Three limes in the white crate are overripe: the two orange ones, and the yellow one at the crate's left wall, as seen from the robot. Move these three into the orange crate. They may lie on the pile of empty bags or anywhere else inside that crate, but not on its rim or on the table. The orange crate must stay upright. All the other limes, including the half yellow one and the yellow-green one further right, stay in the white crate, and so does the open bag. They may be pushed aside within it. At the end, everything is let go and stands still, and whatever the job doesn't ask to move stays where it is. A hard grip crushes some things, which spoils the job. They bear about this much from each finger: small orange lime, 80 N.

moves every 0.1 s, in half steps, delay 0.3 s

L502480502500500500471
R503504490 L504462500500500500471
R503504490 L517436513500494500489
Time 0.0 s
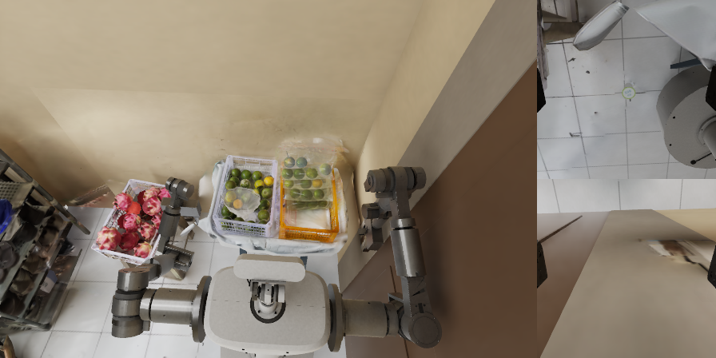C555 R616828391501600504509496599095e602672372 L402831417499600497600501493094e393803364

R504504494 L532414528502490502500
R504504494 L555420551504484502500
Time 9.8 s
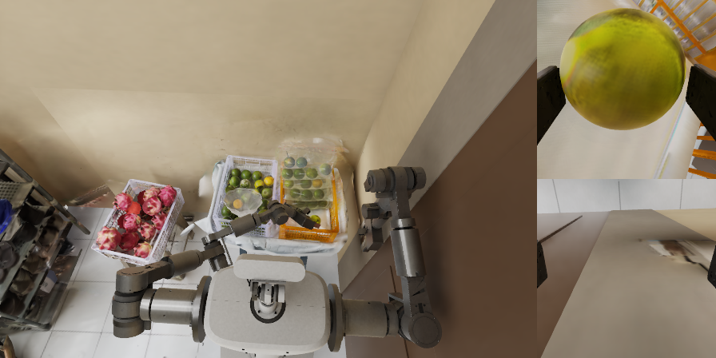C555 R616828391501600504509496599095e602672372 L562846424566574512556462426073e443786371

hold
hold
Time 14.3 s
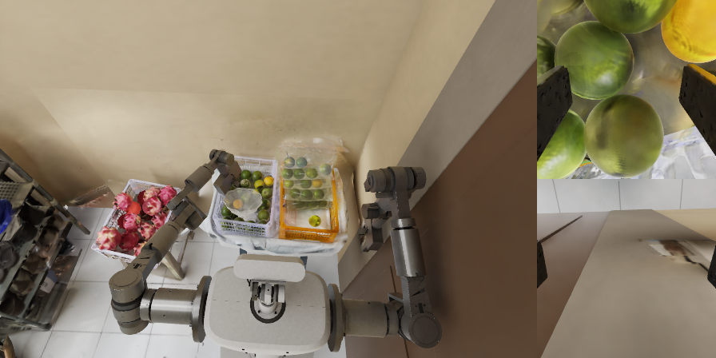C555 R616828391501600504509496599095e602672372 L458843468523597500456510411062e410756397

L498516466486482497500
L502518472486484495500
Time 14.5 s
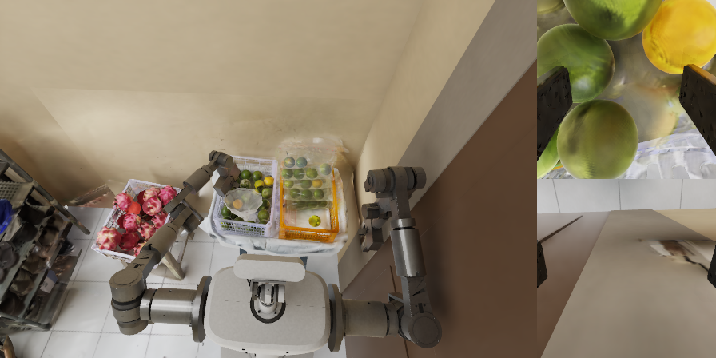C555 R616828391501600504509496599095e602672372 L457844464523597497463505407062e408759396

L505520476486484495500
L507520482490486497500
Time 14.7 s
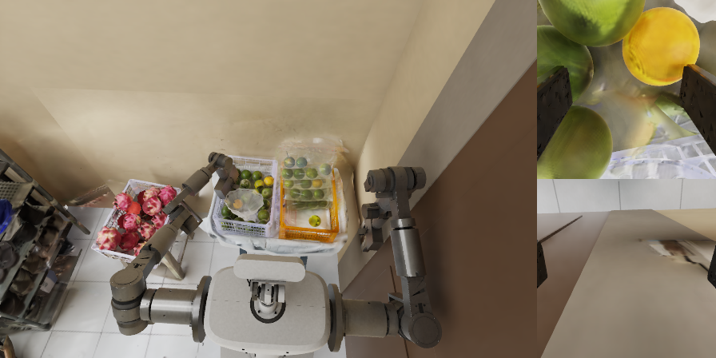C555 R616828391501600504509496599095e602672372 L457846460524597493470501405062e407761395

L509520485492490495500
L509520489492492495500
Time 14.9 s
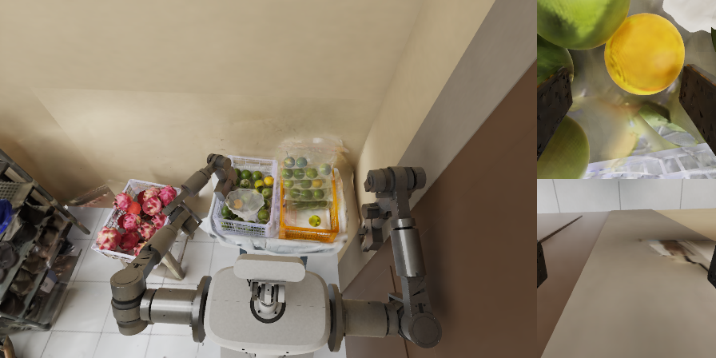C555 R616828391501600504509496599095e602672372 L457848458526596490476496403062e407762395

L508516494492494497500
L506506498496496498494
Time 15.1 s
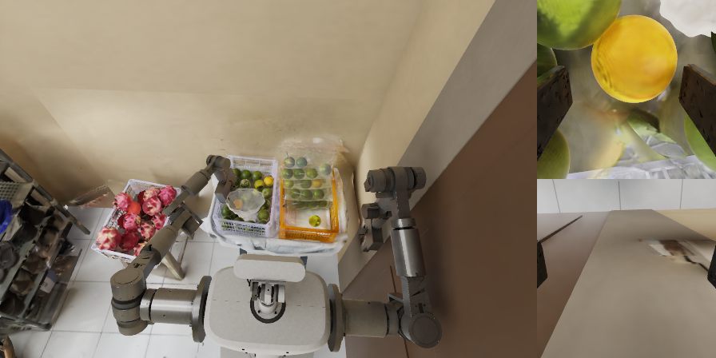C555 R616828391501600504509496599095e602672372 L457850456528595488480493402062e408762394

L504500500500498498494e500506498
L500500500500500500488
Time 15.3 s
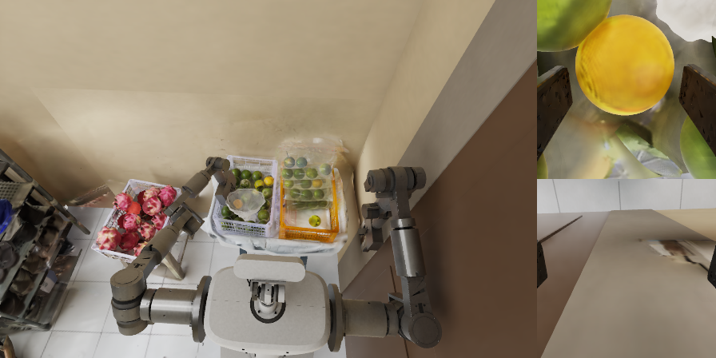C555 R616828391501600504509496599095e602672372 L458853455530594485482490402062e410761395

L500500500500500500488
L500500500500500500488
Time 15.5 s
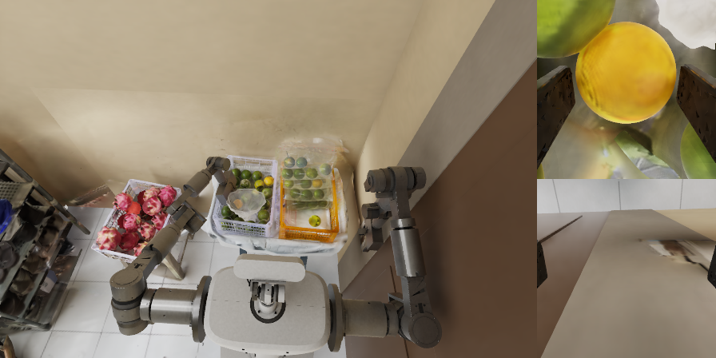C555 R616828391501600504509496599095e602672372 L460852455531594486483491402057e411761395

L498502500500500500494
L500500500500500500494
